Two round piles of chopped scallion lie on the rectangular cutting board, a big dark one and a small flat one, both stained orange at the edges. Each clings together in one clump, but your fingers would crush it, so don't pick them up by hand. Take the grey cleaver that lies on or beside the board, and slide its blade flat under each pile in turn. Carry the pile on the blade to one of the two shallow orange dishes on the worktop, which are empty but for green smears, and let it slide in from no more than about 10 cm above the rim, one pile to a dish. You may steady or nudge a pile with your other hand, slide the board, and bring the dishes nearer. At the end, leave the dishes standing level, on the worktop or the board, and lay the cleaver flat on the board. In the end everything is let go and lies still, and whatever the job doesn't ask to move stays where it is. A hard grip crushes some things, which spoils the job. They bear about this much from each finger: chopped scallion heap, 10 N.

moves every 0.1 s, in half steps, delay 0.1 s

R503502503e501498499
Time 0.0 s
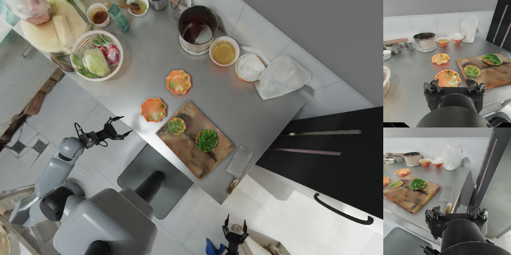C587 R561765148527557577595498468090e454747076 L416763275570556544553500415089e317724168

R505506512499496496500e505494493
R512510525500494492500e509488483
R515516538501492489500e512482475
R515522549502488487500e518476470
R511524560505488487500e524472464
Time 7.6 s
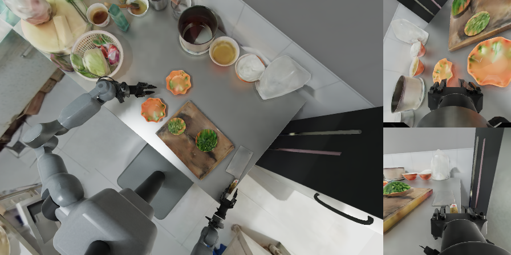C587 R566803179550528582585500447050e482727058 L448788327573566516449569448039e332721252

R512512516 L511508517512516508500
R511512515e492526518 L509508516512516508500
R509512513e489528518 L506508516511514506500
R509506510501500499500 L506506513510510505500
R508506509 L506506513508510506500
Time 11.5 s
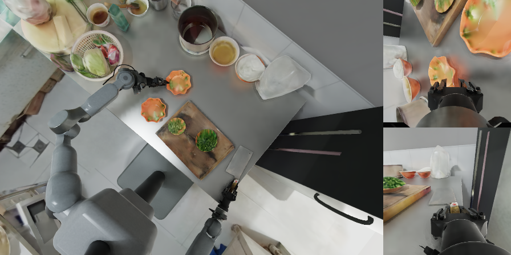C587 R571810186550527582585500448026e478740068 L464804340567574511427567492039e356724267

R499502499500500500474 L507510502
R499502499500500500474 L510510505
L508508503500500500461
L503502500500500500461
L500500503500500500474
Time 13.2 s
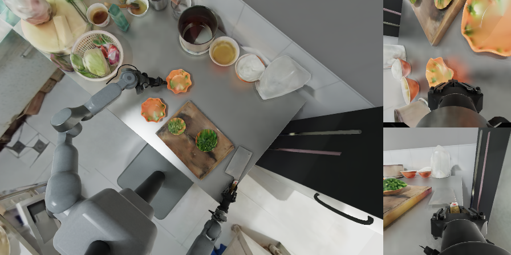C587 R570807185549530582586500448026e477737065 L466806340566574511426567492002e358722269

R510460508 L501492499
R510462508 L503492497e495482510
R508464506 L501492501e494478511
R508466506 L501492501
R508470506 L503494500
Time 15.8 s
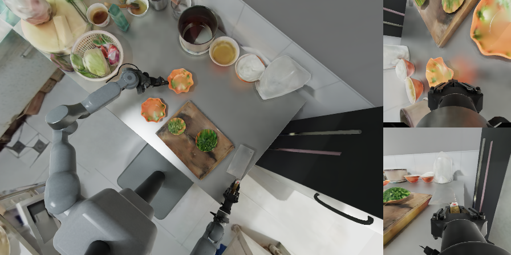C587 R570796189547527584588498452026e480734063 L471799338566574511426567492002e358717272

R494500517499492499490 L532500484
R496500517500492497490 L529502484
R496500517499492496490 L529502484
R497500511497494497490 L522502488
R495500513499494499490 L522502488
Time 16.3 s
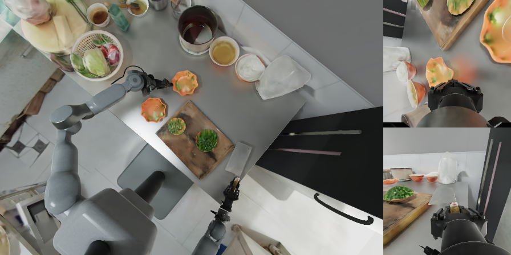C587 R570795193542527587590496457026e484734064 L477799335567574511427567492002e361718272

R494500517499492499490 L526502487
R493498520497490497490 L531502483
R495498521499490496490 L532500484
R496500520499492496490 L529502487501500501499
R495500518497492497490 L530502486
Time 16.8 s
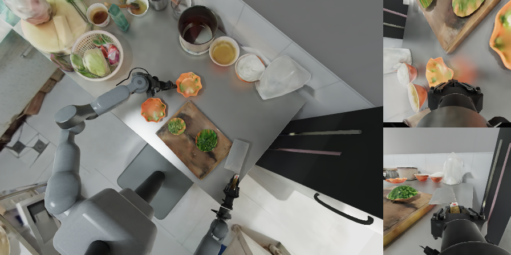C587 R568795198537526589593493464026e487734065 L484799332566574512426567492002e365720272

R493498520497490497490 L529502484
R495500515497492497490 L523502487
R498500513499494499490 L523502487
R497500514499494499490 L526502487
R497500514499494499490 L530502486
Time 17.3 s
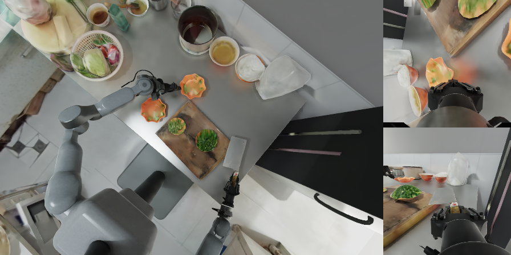C587 R567793202531526591595491470026e491735067 L490799329566574512426567492002e369721272

R495500513499494499490 L529502487
R495502513497494497490 L526504487
R497502514497494497490 L526504487
R497502514499494499490e499512511 L526504487
R498502510499494499490e495514510 L520502492
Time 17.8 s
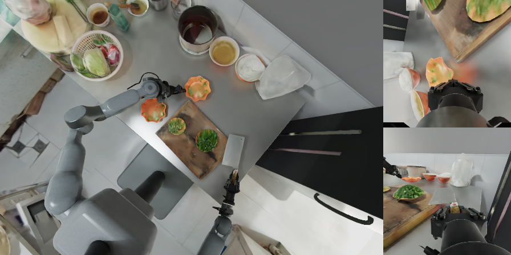C587 R566793205527527593596488476026e493735068 L497799326566574511426567492002e373723272

R500500506 L520504492
R500500506499498499490 L523506493501498501499
R497502508499496499490 L526508487
R495500510 L528508486
R498502507499496499490 L523506490
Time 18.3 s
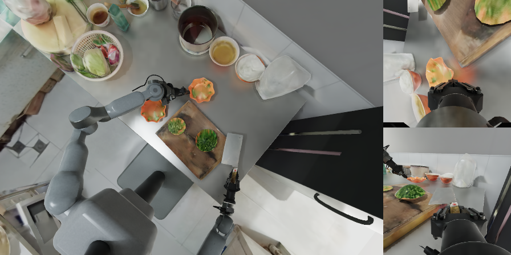C587 R566792207525527593597487478026e493737070 L503800323566574512426567492002e378724272

R498502504 L517512492
Re490512507 L513520496
Re484512506 L506524497
L500524500
L497520500
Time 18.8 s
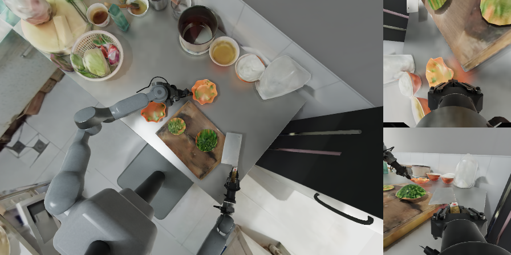C587 R566792208523527594597486480026e492738071 L506803323566574513426567492002e381726271

L497518497
L499512496500500500537
L499508496500500500537
L499506496500500500528
L500504497500500500509
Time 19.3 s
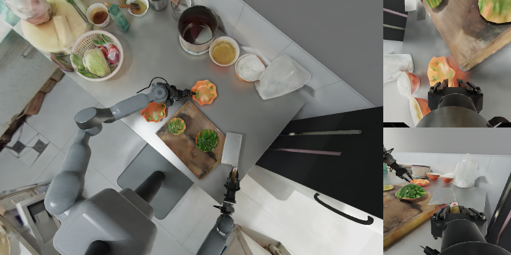C587 R566793208523527593597486480026e492738071 L506805322567574513427568492036e381726271

L497506497
L499506499
hold
hold
hold
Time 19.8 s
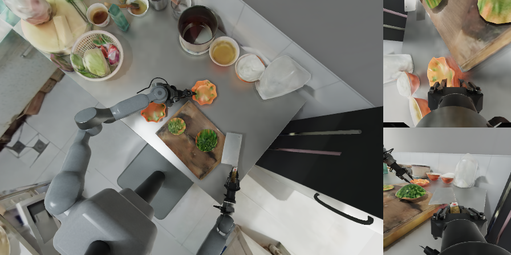C587 R566793208523527593597486480026e492738071 L506805322566574513427567492037e380726271

hold
L493494498
L487486498
L482480498
L482476495
L480476493
L482476495
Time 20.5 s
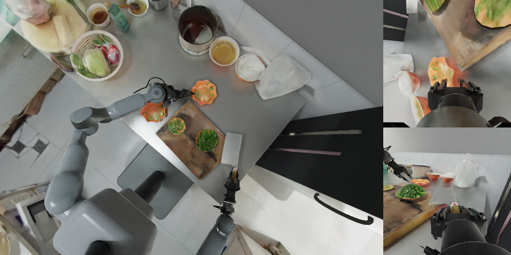C587 R566793208523527593597486480026e492739071 L502801322566574513427567492037e376725271

Re490508504 L482478495
Re490508504 L482478492
L481478491497500500500
L482476492
L487482495
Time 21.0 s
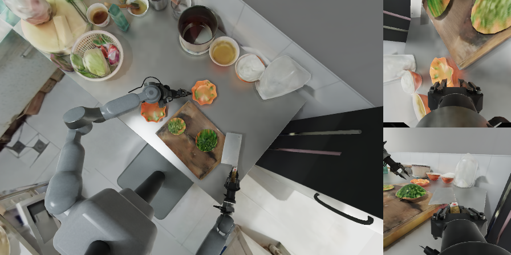C587 R566793208523527593597486480026e491739072 L497796320566574512427567491037e370723271

L491488487494498500500
L490490477492494500500
L490486474490492498500e481508491
L493488477492496500500e488508492
L498492477490494498500
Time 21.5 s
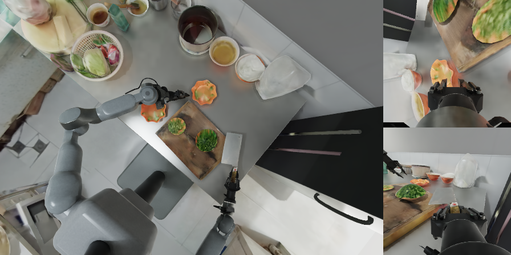C587 R566793208523527593597486480026e491739072 L495793316566574510427567483037e366723271

L500496476487492498500
L500500467486492499500
L500498470486492499500
L501498475490494498500
L501498477490494498500
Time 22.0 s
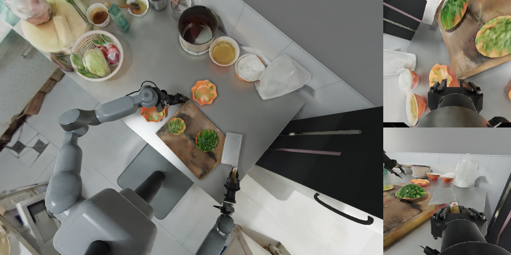C587 R566793208523527593597486480026e491739072 L495792309566574507430565470037e365725269

L500498470486492499500
L500498470486490499500
L501498469487492498500
L501498475489494499500
L501498475487494498500
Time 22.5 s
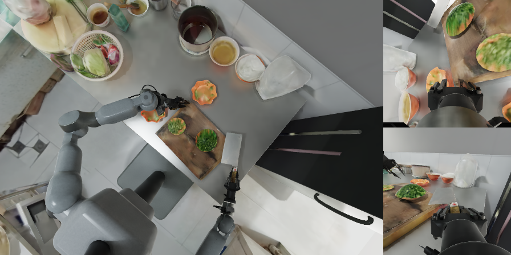C587 R566793208523527593597486480026e491739072 L495793303567575503433561458037e364726268

R500502500 L503498470486492497500
R500504500 L502500466486492499500
L503498468486492499500
L505496473490494498500
R496504501 L501498472490494498500
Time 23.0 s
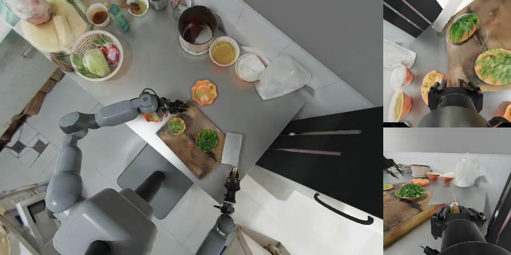C587 R566793208523527593597486480026e491740072 L496793296567574500438557446037e363728266

R496506501 L503498468486492497500
R497506500 L503498468485492498500
R499506501 L503498468486492499500
R499504501 L503496473490494498500
R499506501 L503498470487494498500
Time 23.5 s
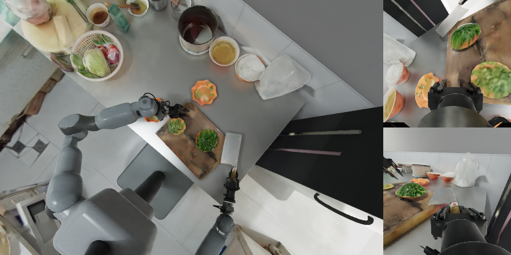C587 R565794208523527593597486480026e490740072 L496792290569573497443551436037e362730264

R497506500 L503498470485492498500
R496508501e490510507 L503498468486492497500
R496508501e488510508 L503498468487492498500e497520481
R500506500 L503498473489494499500e499518484
R500506500 L504496472487494498500
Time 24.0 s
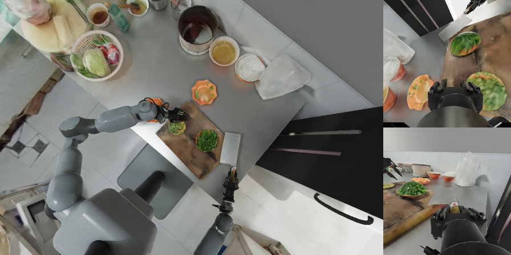C587 R565796208523527593597486480026e489742073 L496793283570571493449543425037e360734261

R499506501 L503496470487492498500
R496508501 L504498466487492498500
R496508501 L503496465485492498500
R497508500 L503496473487494498500
R497506500 L504496475490494498500
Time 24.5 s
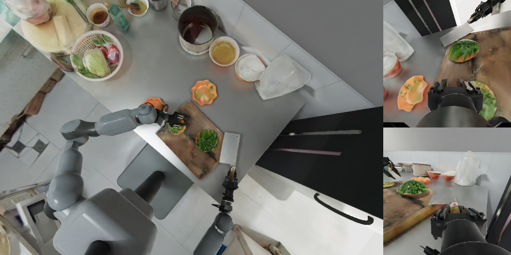C587 R564798208523527593597486480026e488742074 L497792276571569490456534417037e359737258

R497508500 L503496470487492498500
R496508501 L503498465485492498500
R496508501e488510508 L503498468485492498500
R499506501e487510506 L503496473489494497500
R499504501 L503496473490494498500
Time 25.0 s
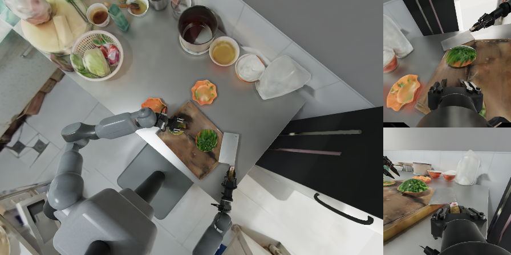C587 R563800208523527593597486480026e487743075 L497792269573567488463525411037e358739254

L503496470487492498500
R499504501 L504496469487492498500
R497504500 L501498475489494499500
R497504500 L503496476490494498500
L502496482492494497500
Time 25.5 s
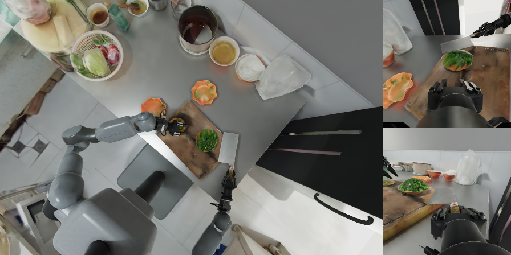C587 R562800209523527593597486480026e486744075 L497792264575565487470516406037e357742250

L502496479490496498500
R499502501 L502496482492496500500
Re490506504 L504496483493496498500
R497502500e488508505 L502498485493498498500
L501498486494498500500
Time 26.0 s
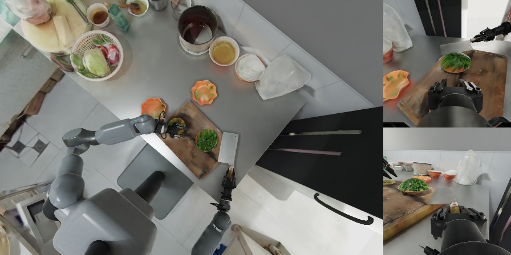C587 R562801209523527593597486480026e485745076 L498792259576563485473510404037e357744248

L502498487496496498500
L502496485496498498500
L501496486494498500500e496494504
R499502499 L502496487494498500500e495494507
L501498489496498498500
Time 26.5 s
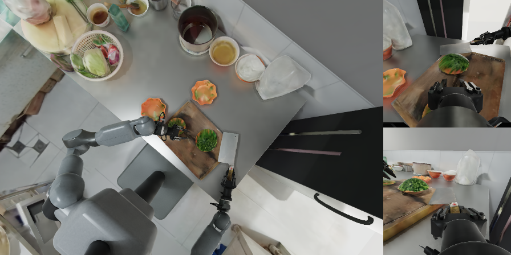C587 R562801209523527593597486480026e485745076 L498792257576563485476505403037e356745246

L500496492
R497502500 L500498492497498500500
L502496490494498500500
L502496487494498500500
L502498487496498498500e494494505
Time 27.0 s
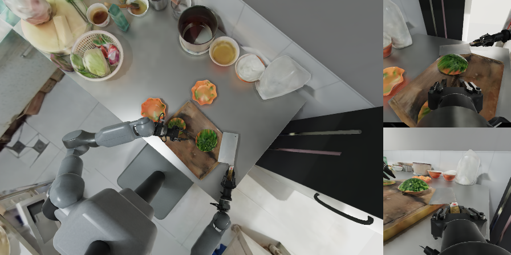C587 R562801209523527593597486480026e485745076 L498792255577562485479502402037e356745246

L502496487496498498500e494492508
L499498493
L500496497
hold
hold
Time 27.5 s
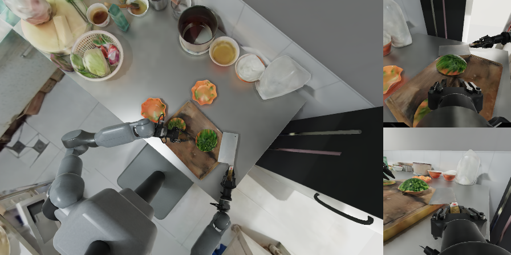C587 R562801209523527593597486480026e484745076 L498792254577561484480500402037e355745246

R494502503 L504502499
R489502502 L510506499
R479502503 L516514499
R474502504 L520520498
R476502506 L518520499
R474500504 L518518499e516498512
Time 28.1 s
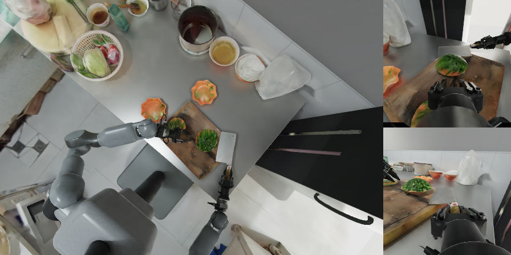C587 R557801210523527593597486480026e482745075 L502795253577561484479500402037e358746246

R473500506 L520520501e518498514
R470500506 L520522501
R481500503 L513516499
R481500503e479506503 L513514499
R477500505e474506502 L517516501
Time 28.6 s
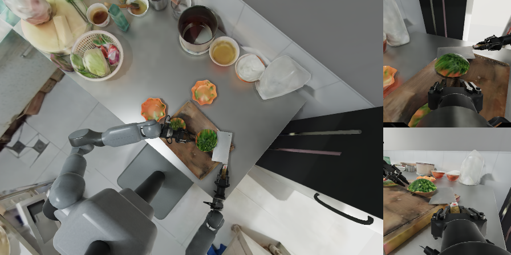C587 R552801211523527593597486480026e479745074 L506799253577561484479501402037e362746248

R469502507 L518518499
R480500505 L511512501e509496510
R480500505 L507508502e506492513
R476500506 L504508502
R469500507 L504510502
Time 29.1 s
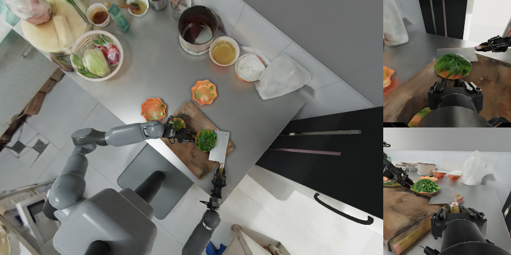C587 R546801212524527593597486479026e474746074 L509802253577561484479501402037e365746249

R477500505 L506506500
R477500505e476506503 L504500499
R473500506e471506504
R466500507
R477500505 Le501490513
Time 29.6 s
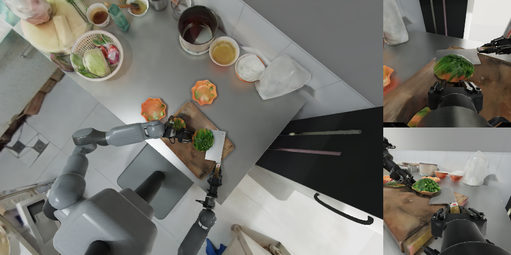C587 R540801213524527593597486480026e469746074 L509803253577561484480500402037e366746249

R478500506 Le501488516
R476500506
R466500507
R477500505e471506507
R477500505e470506509
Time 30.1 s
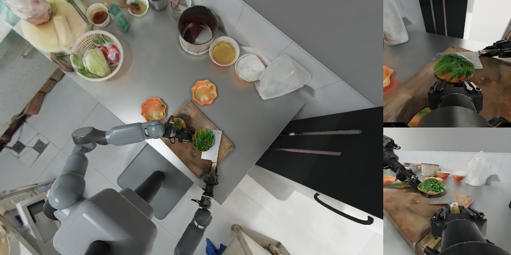C587 R534801214523527593597486480026e465746074 L509802253577561484479501402037e366745250

R476500506
R469502507
R477502505 Le501488516
R477500505 Le499486517
R474500504
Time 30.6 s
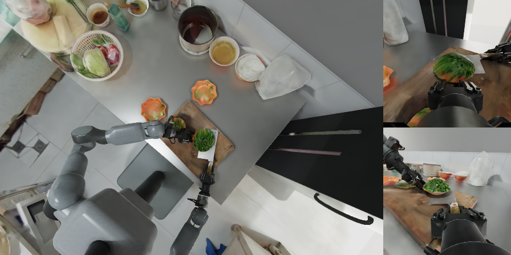C587 R530801215524527593597486479026e460747075 L509802253577561484479501402037e366744252

R470500506
R476502506e477502505
R480502505e480502505
R487500504 L494494500
R493500501 L488484505
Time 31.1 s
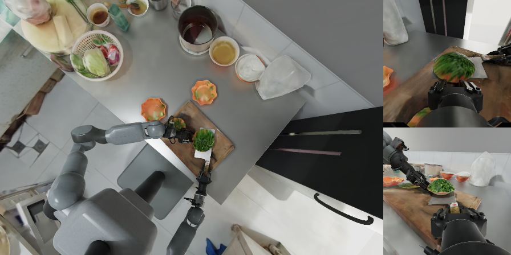C587 R525801216524527593597486480026e457747075 L509802252577561484479500402037e365743253

R497498500501500501490 L484478506e482478519
R499496501 L483476505e481476520
R499494501501500504490 L483476505
R499492501 L483476502
R500490503 L489482502
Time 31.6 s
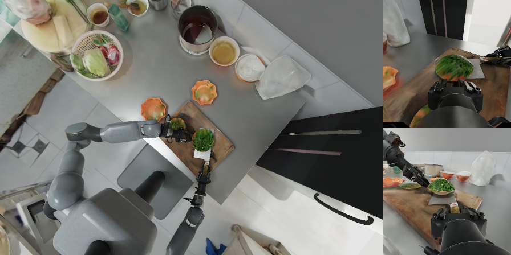C587 R524801216523527593597488479026e456746075 L505796254577561484479501402037e360739256

R503486503503500503490 L486484502497500500500
R503482503504500507490 L480484502
R503478503504500507490 L477482507500496500500e475474514
R503476506 L477480502e475472514
R503478506504500504490 L479482500
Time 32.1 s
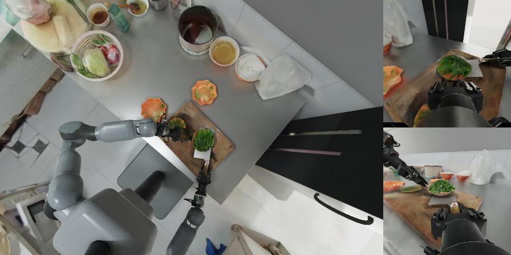C587 R524798216522528594598493479026e457746075 L500792255578561485481500402037e355735257

R504478510503500506490 L479488503500496500500
R506482513501498504490 L474492507500492500500
R506476519504498502490 L469498504499492501500
R510476520506500503490 L469496504499490501500e469476504
R508478520 L469496504500490500500e470472506
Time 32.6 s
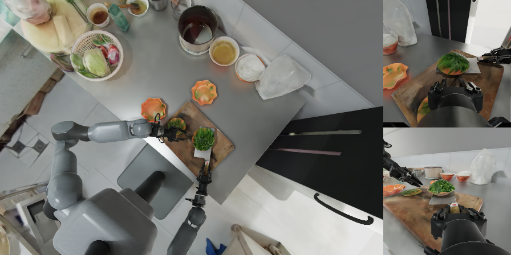C587 R525796218521528594598497479026e458747075 L494789257579561490488499401037e349731257

R506478519503498503490 L472498499501494501500
R506482524 L473502500499492501500
R510482529 L472502502499490501500
R510486532504498499490 L469504504500490500500
R510488529 L470502503500490500500
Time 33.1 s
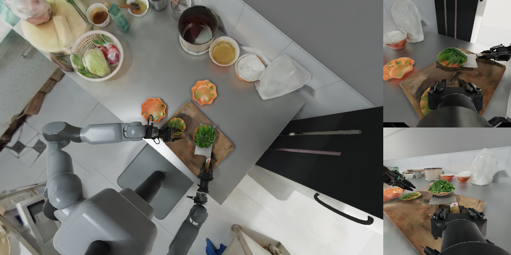C587 R526794223519528594598499480026e460749078 L487789258580560496495500400037e341727256

R510488529503498500490 L469504504499488501500e473474500
R510488529 L470502503500488500500e476472503
R509488530 L469506501501490501500
R506488522 L479504498
R507490523503498500490 L480502499499494501500
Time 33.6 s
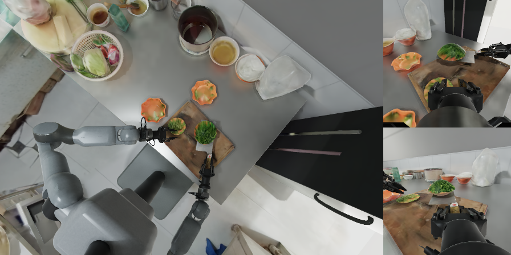C587 R528794229518527594598499481026e464752083 L480789259579561504504500400037e335722255

R510492529 L474502504500490500500
R510490534501496499490 L467506503499490501500
R510488534 L467504503499490501500
R511490533e509516530 L470502506500488500500
R511490533e506516533 L470504503500488500500
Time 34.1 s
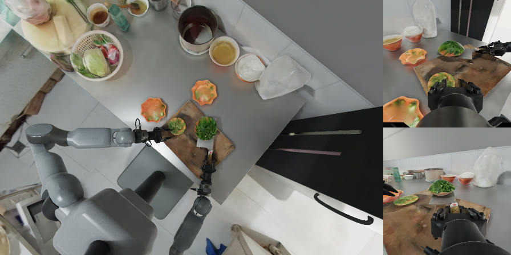C587 R530794235516528595599499483026e467755087 L473789261579561511514500401037e330718253

R510488534503498500490 L469504501499490501500
R506488524 L480504499
R507490523 L481502503500494500500
R509492527 L476502506500490500500
R510490534503498500490 L470506503499490501500
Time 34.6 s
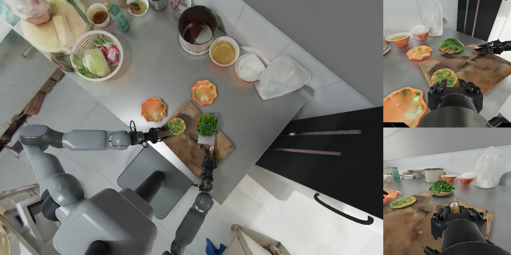C587 R531794240516528595599499484026e469758092 L468790262578561517521500402037e327714252

R511488536 L472504502499490501500
R511488536503496497490 L471504504500490500500
R508488536e507514537 L473502503500490500500
R510488534e504514537 L472504502499490501500
R513488535 L479502500499494501500
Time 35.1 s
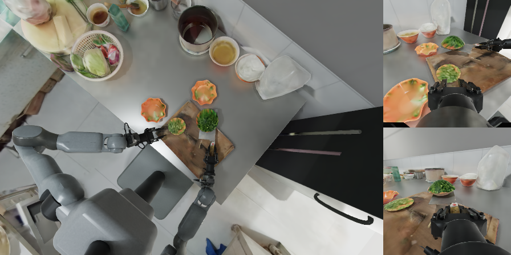C587 R533794248514528595599498486026e472760099 L461790263576561524531500405037e323709251

R513488535503498500490 L484504501499496501500
R510488534 L487502504500496500500
R510488534 L486504502501496501500
R508488536501498499490 L487504501501494501500
R511488536 L489502499
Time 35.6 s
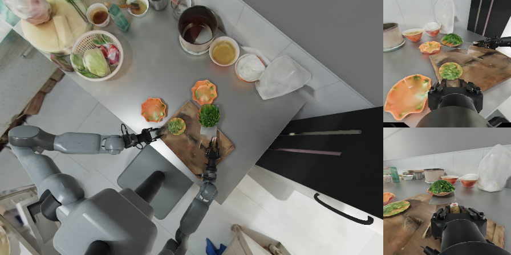C587 R535794255513528595599498487026e474762106 L458790264575561528535500406037e322707251

R511486536503496500490e507508537 L487504498499496501500
R510488534e505508538 L490504501
R513488535 L496502498
R513488535503500497490 L497502500
R511488536 L496502501
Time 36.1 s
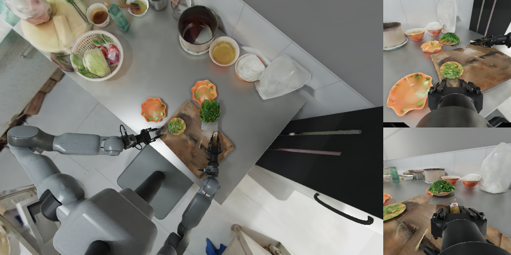C587 R538794262511528595599498489026e477764114 L457790263574561528536500407037e321706251

R510486534503498500490 L496504501
R510484534 L497504500
R510486532503498500490
R506488524
R506488522503498497490
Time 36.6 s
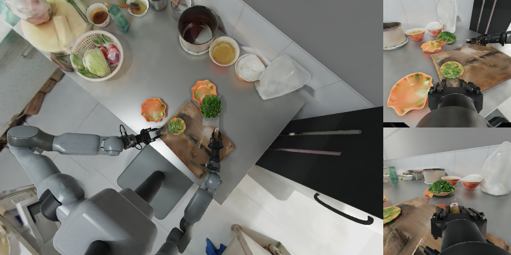C587 R539794268510528596599498490026e480764120 L456790263574561529536500407037e321706251

R506488524e500502527
R506486524e500502530
R507484523
R506486522503498500490
R505488520
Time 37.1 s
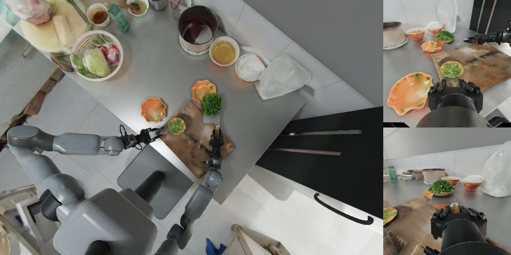C587 R541794272509528596600497491026e481764124 L456791263574561529536500407037e321706251

R505488517
R504488516
R504488516
R504486516
R505486517
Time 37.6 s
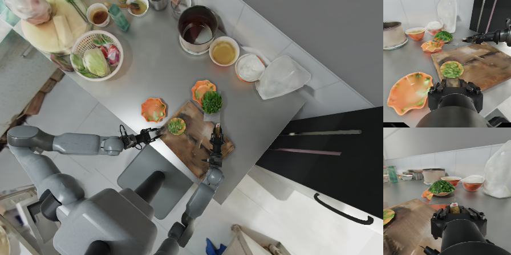C587 R541794275509528596600497492026e482764126 L456791263574561529536500407037e321706251

R504488513
R504488513503498500490
R505488514
R504486516e498500521
R504486516e496500520
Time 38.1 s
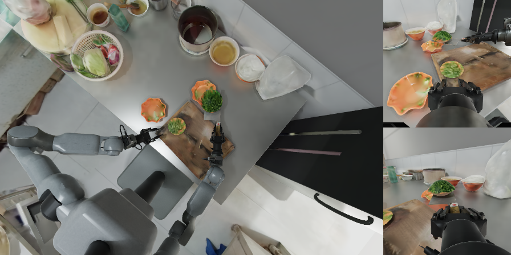C587 R542794277508528596600497493026e483764128 L456791263574561529536500407037e321706251

R505486517
R506484516
R504486510
R501486507
R501488507
